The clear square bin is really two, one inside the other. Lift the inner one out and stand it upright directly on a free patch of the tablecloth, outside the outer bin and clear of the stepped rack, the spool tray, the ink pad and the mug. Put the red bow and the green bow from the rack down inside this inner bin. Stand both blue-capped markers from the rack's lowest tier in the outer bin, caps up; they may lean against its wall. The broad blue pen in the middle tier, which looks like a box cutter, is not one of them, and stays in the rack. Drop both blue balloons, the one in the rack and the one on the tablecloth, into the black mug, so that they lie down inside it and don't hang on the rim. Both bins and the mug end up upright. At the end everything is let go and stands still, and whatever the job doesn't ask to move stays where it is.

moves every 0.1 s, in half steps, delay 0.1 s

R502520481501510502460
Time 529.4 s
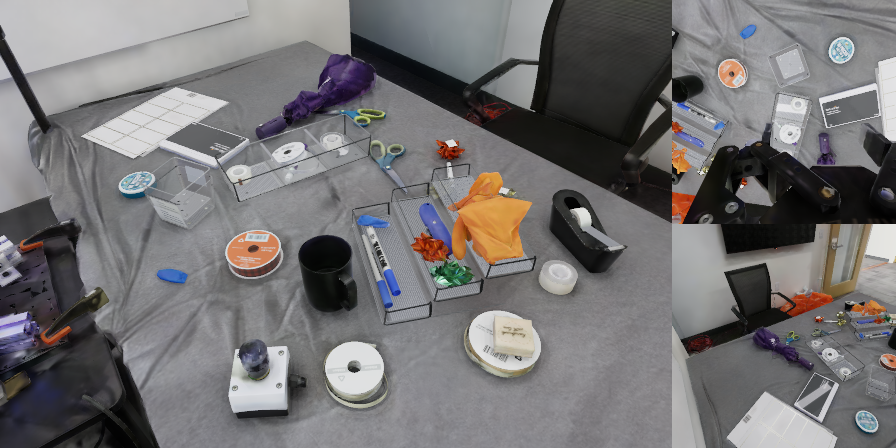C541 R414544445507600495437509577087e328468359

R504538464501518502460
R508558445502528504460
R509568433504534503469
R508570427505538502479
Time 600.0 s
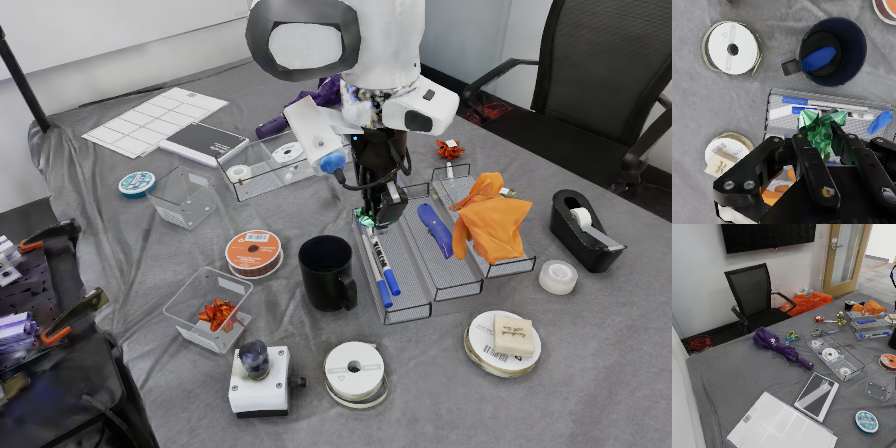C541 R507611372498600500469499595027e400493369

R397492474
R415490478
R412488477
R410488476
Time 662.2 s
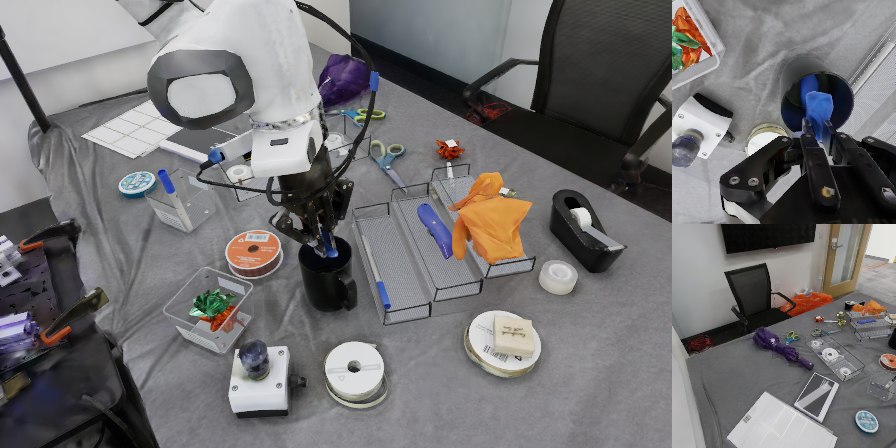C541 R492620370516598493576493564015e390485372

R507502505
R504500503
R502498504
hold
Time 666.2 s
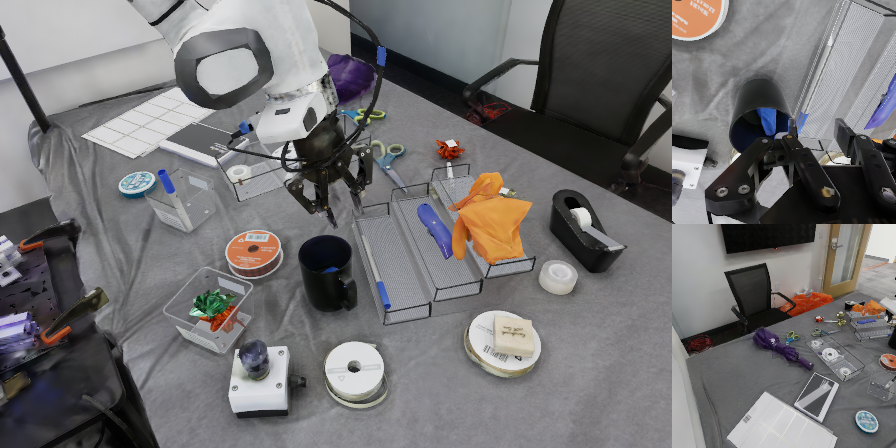C541 R501618389527595487590480539044e391489385

R551526561487548484500
R543552532487536488500
R532574506489524492500
R524590481489516496500
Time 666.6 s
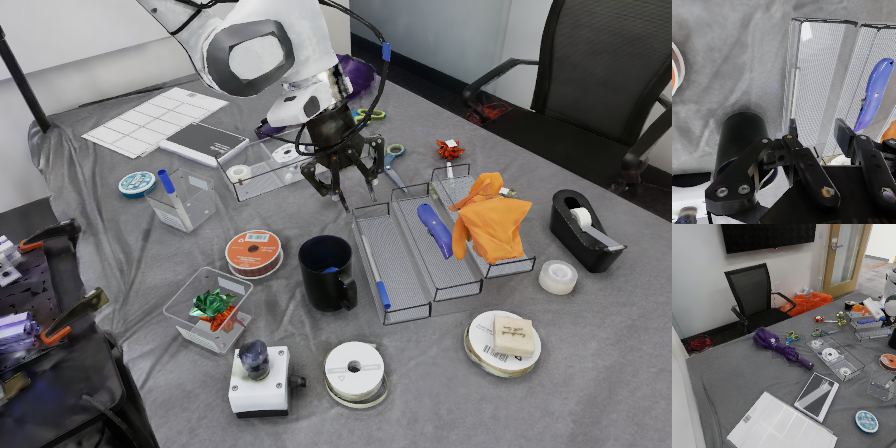C541 R506625399530593478595475521044e394496396

R520566474492508497500
R517564476494504496500
R512558480
R508548485
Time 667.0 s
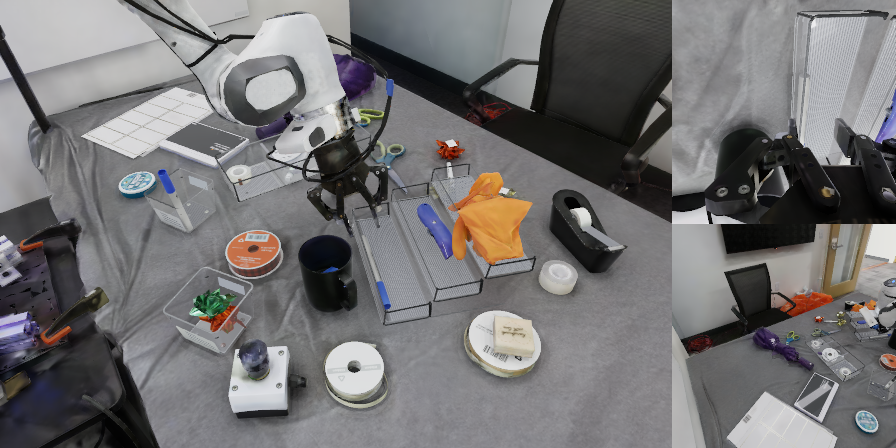C541 R507636395529592474595475517044e398504400

R506546486
R505540488
R505532493
R504520496
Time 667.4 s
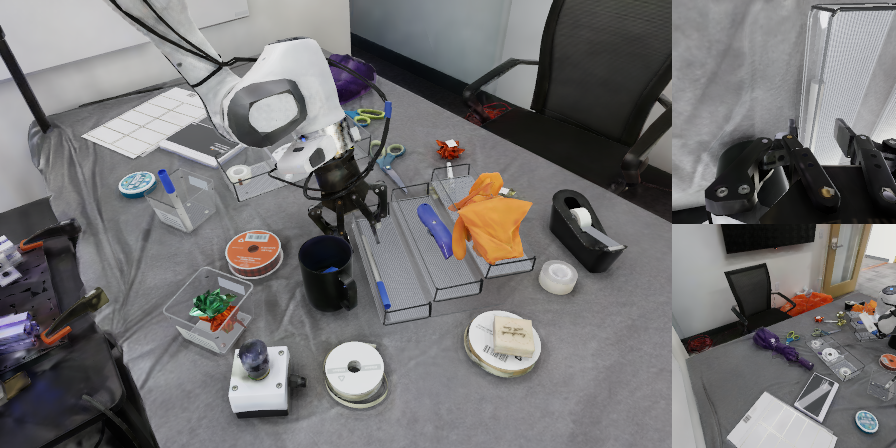C541 R506643394529592473595475517044e401509401

R506510499
R499502498
R492498497
R485496497
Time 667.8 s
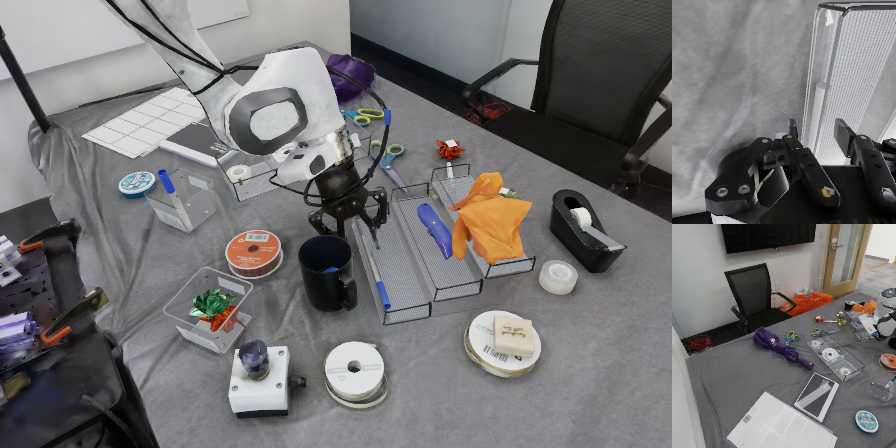C541 R506645394530592473595474517044e401510401

R479496495
R477496494
R472494494
R468492494
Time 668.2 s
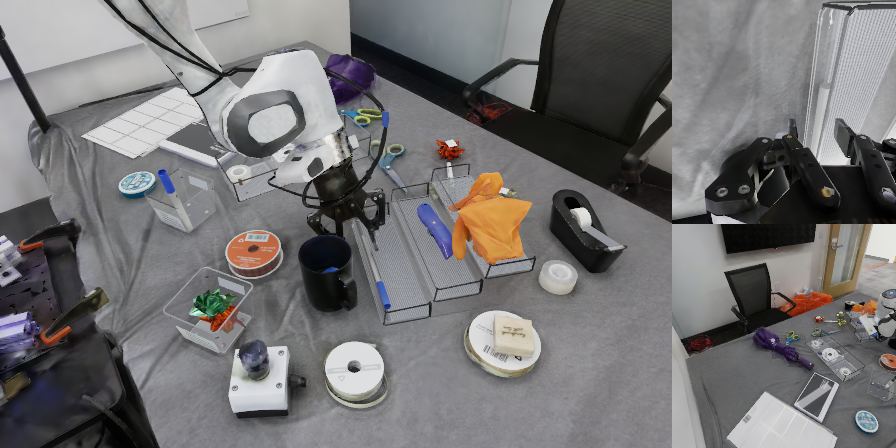C541 R505646393530592474595474517044e401510402

R469488496
R473486496
R478482496
R481480494
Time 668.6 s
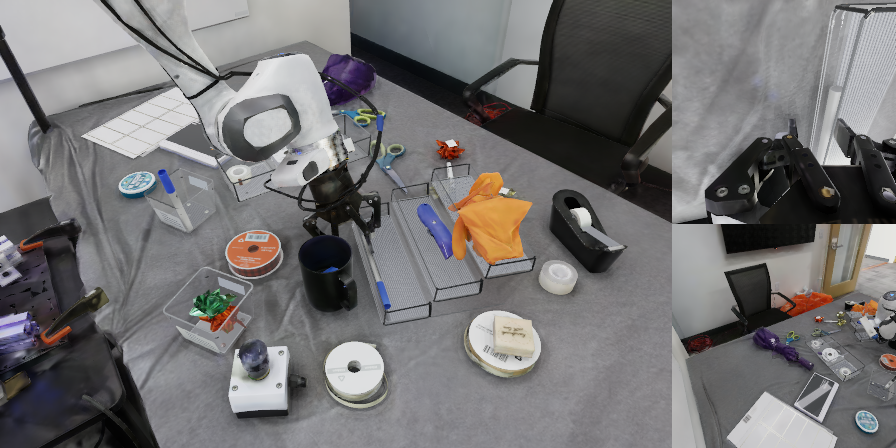C541 R504647393530592474595474517044e401510402

R481480494
R481482494
R484484495
R487488497
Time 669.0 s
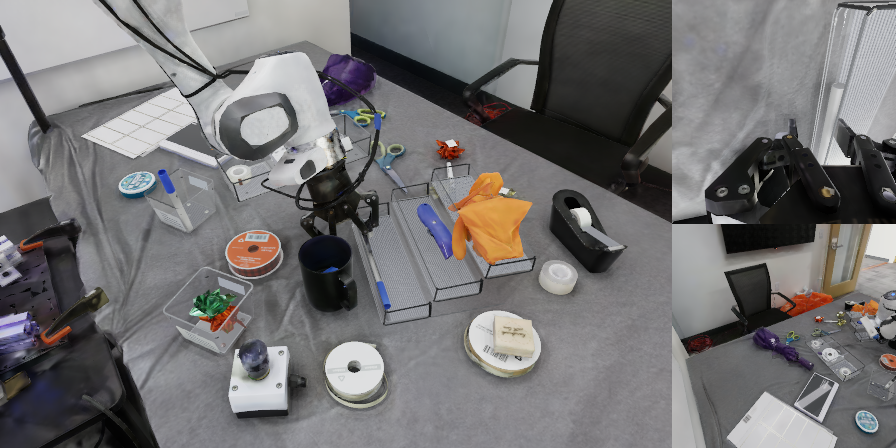C541 R502645393530592474595474517044e400508402

R493492499
hold
hold
R502504499
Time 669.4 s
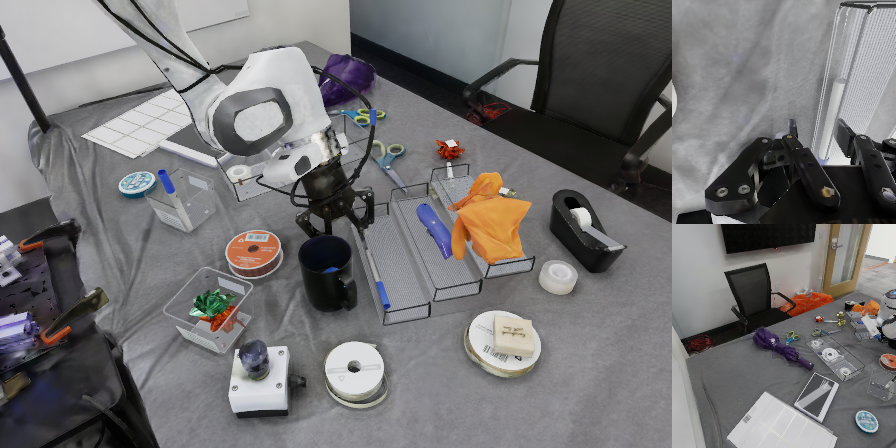C541 R501644392530592474595474518044e399507401

R502504499
R502504499
R502504499
R502504499
R502504499
R502504499
R502504499
R502504499
R502504499
R502504499
R502504499
R502504499
R503504501
R503504501
R502510499
R500514500
R497518499
R496520500
R496518500
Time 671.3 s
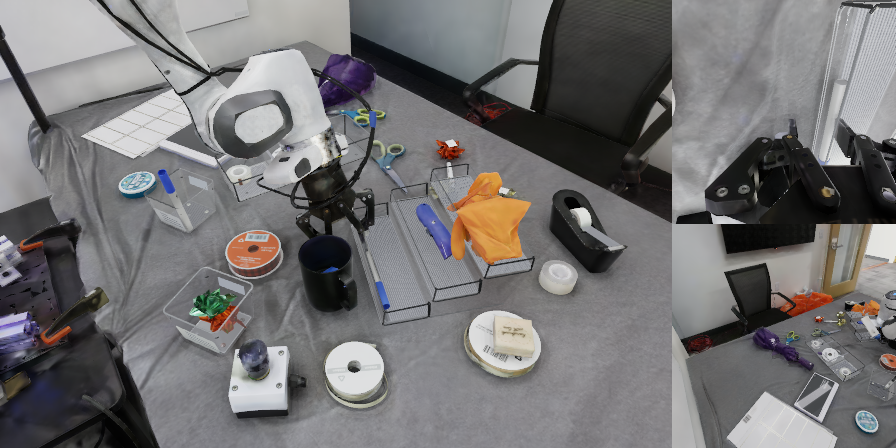C541 R501645392530592474595474518044e399507402

R496514500
R496510500
R496508502
R496506502
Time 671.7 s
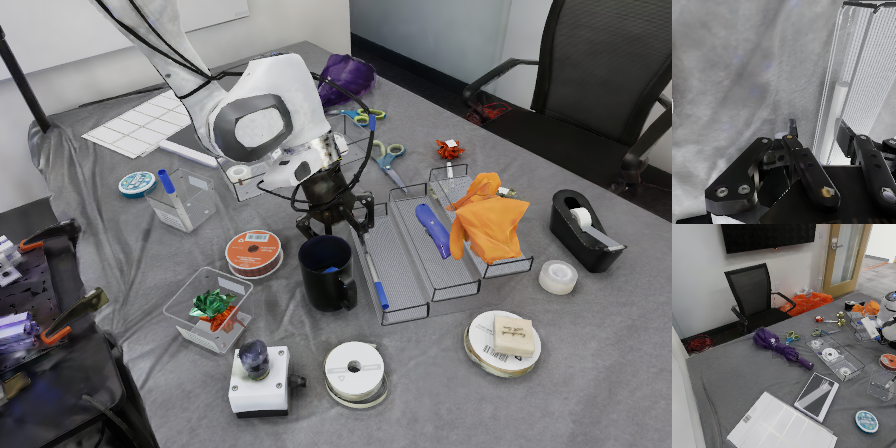C541 R501646392530592474595474518044e400508402

R496506502
R496506502
R496506502
R495508512
R495510521
R498512532
R501510542
R506510546
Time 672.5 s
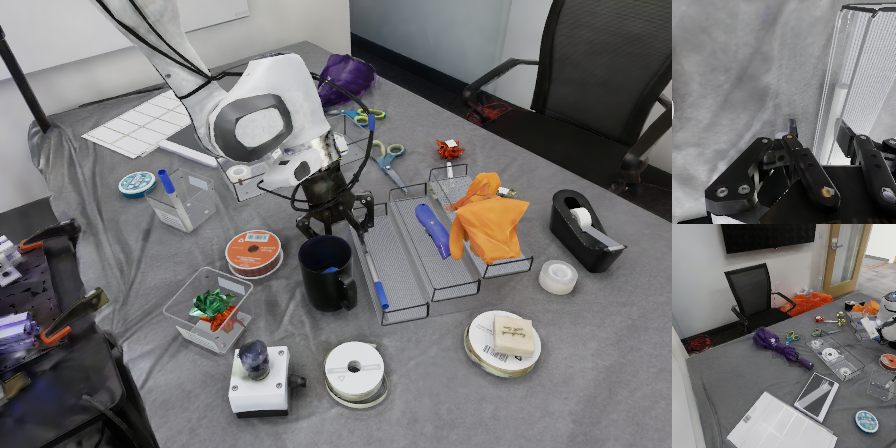C541 R501646394531592474595473517044e399509403

R511510548
R517510543
R524510539
R527510536
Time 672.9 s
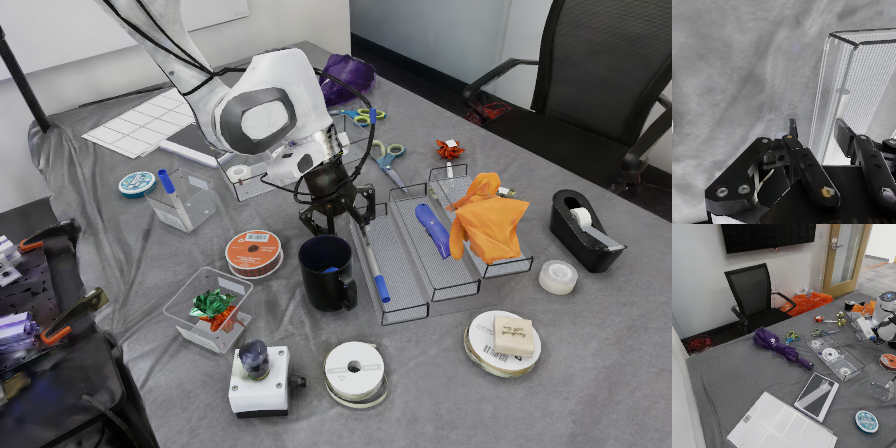C541 R503646398531591473595473518044e399510404

R527512536
R519510529
R514506520
R511480508
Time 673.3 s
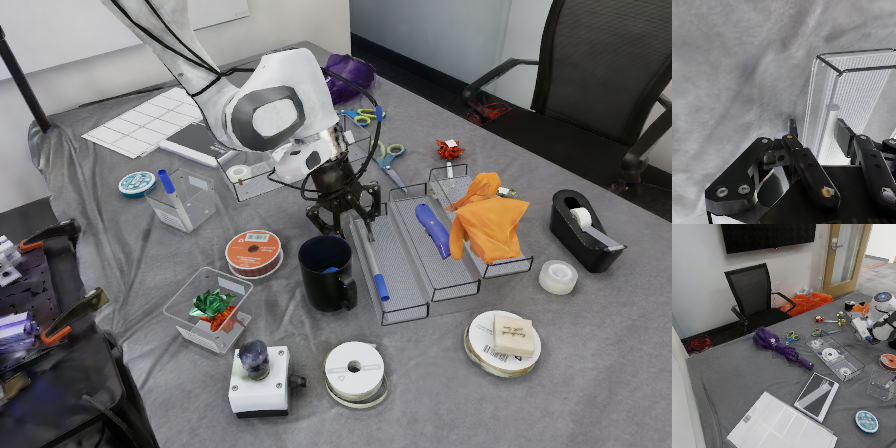C541 R505648402531591473595474519044e400513405

R510460502
R504434496
R500410491
R495398489
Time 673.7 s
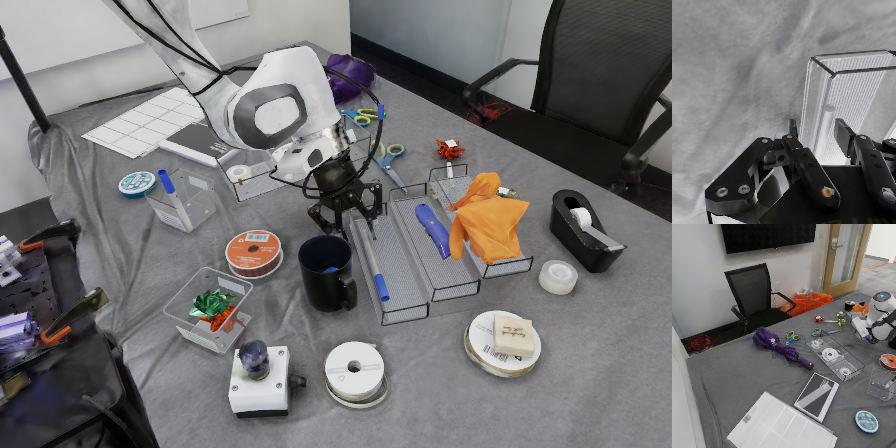C541 R506645402531591473595473518044e400511405

R486398489
R480420492
R478444496
R499466498502496504485
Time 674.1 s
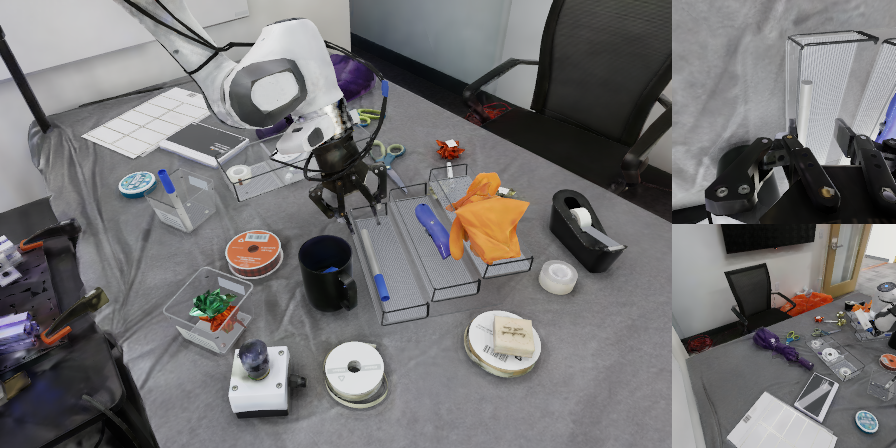C541 R507636401531591473595472516044e398506403

R520480499500496504485
R522482500500496504489
R534492501
R539500502
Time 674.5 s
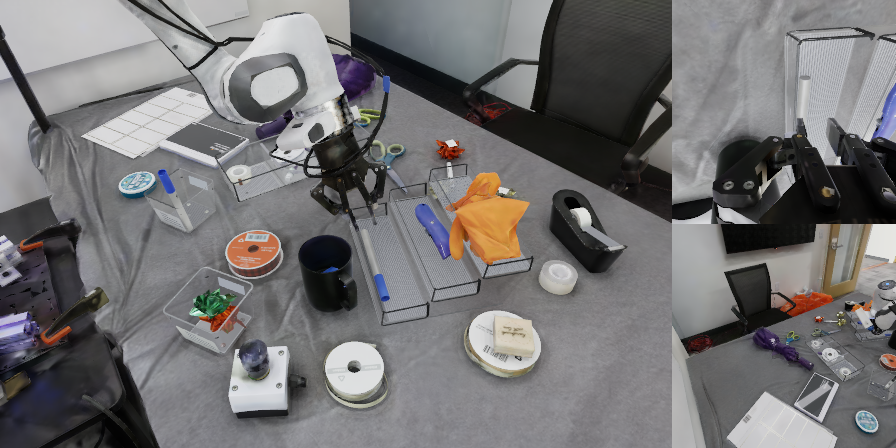C541 R508635400531591473595473517028e398506402

R542508503
R540510504
R531504504
R523502506
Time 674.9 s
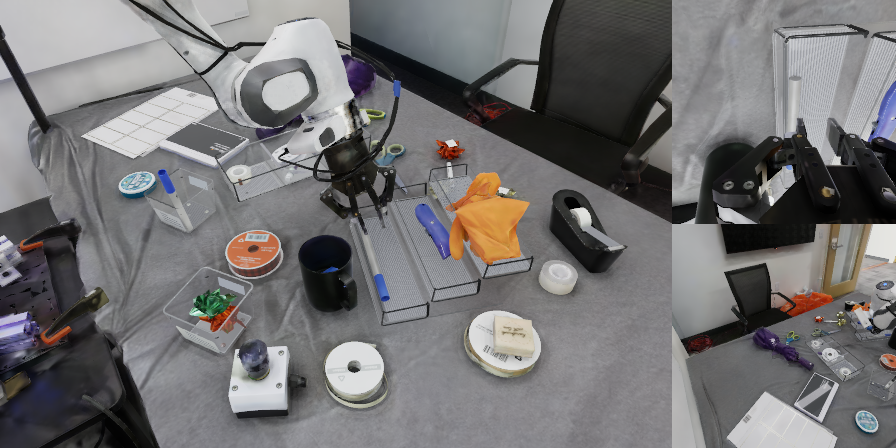C541 R512638400531591472595473518028e400509402

R514502506
R510504506
R508504507
R510506506
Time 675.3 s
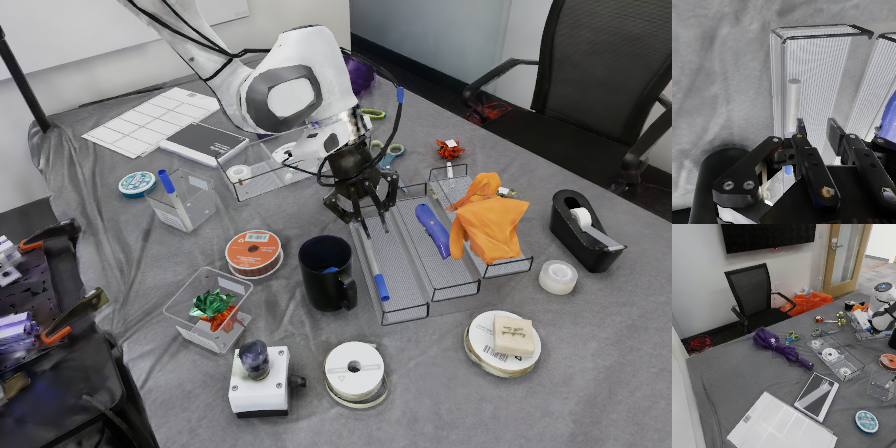C541 R512640399530591472595474518028e401511402

R512500505
R513494507
R513490507
R513488509506498499500
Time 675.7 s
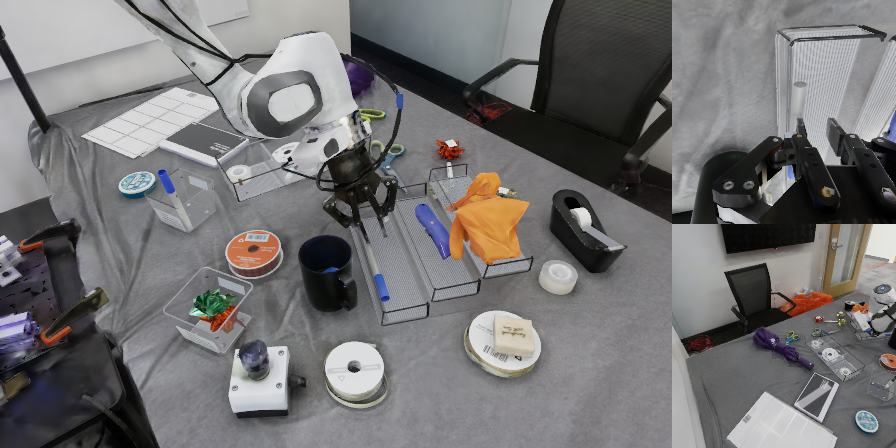C541 R512642399530591471595475518028e402512402

R513486509506498499500
R513486509506498499500
R513488507
R507490505
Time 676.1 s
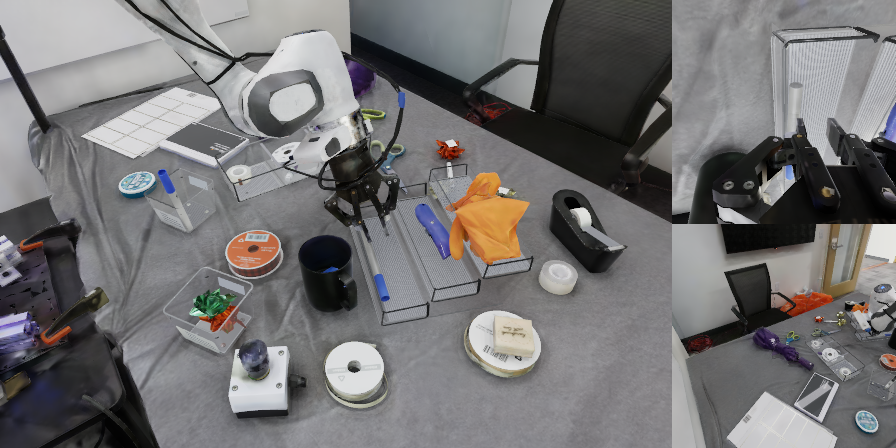C541 R513641400530591473595474518028e402512402

R504494503
R499496503
R496496502
R495496503
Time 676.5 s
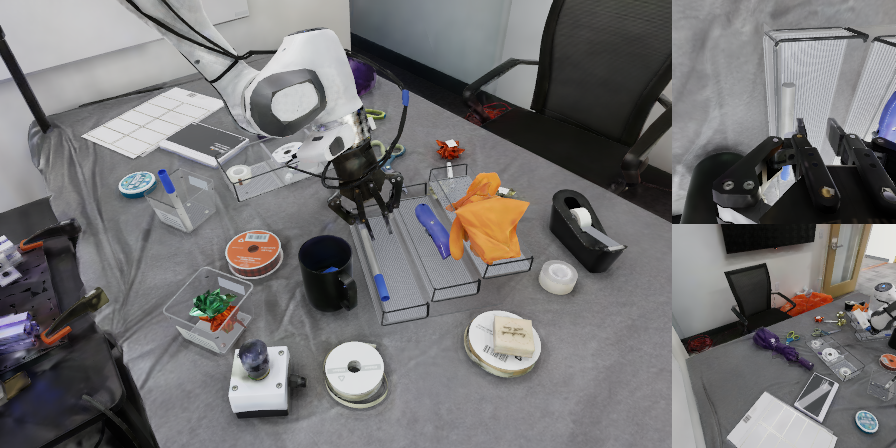C541 R514641400531592474595474518028e403512401

R496496500
R496496500
R495498498
R495498498
R494500496
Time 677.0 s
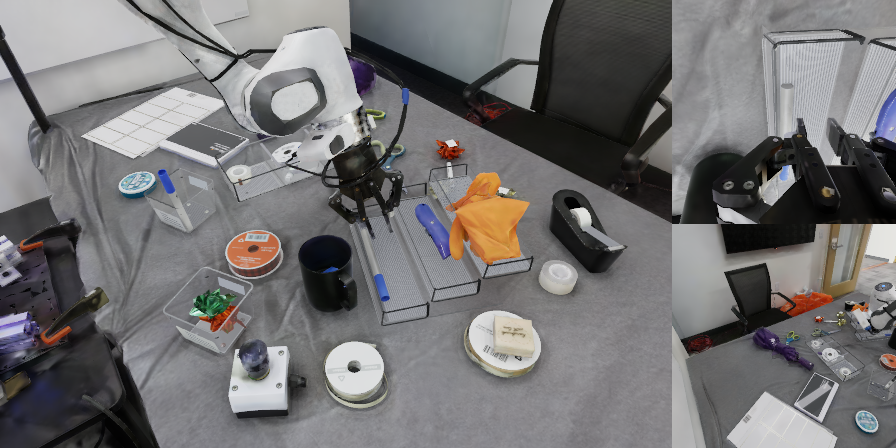C541 R514640400531592474595473518028e403512401

R494500496
R495500498
hold
hold
hold
